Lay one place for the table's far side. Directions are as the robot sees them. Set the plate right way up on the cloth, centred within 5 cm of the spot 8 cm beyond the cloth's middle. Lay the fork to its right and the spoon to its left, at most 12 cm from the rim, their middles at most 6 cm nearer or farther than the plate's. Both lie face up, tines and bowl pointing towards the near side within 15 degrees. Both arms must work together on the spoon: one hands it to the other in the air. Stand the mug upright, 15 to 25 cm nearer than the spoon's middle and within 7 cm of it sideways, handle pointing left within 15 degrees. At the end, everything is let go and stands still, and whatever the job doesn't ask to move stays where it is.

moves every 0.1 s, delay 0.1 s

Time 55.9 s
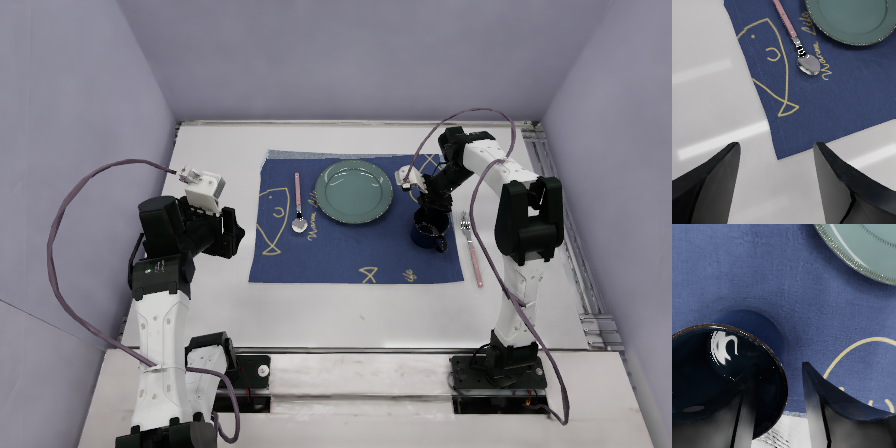C559 R558724395447585492487502599036 L445682360531551580594492468059

hold
hold
hold
hold
R500500500500500500464
R500500500500500500464
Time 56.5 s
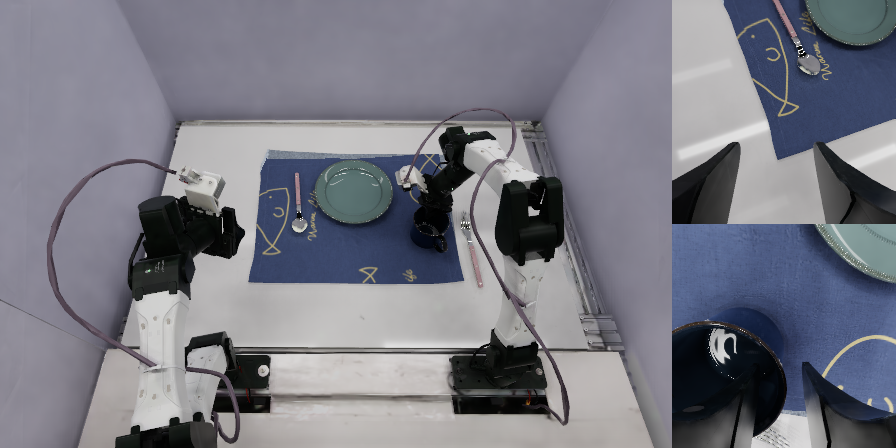C559 R558724395448585492487501599030 L445682360531551580594492468059

R499500500500500500477
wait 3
R499494499
R499489499
R499477500
R499465500
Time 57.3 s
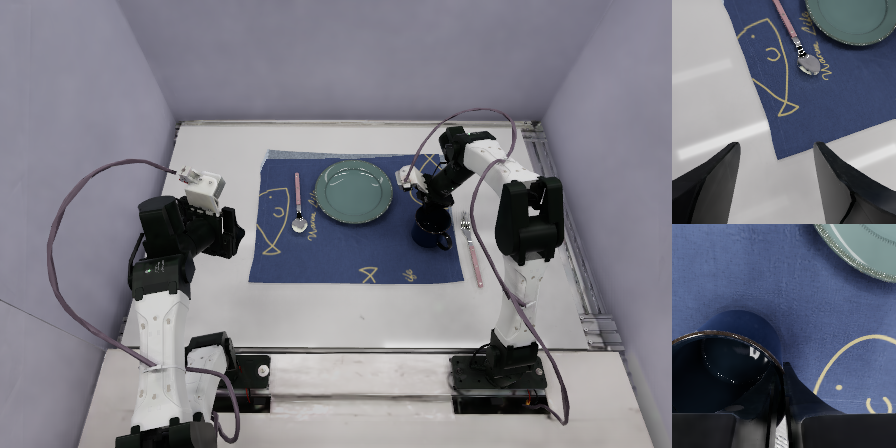C559 R559724395448585492487501599006 L445682360531551580594492468059

R499466501
R498473501
R499482498
R499485498
R499485501
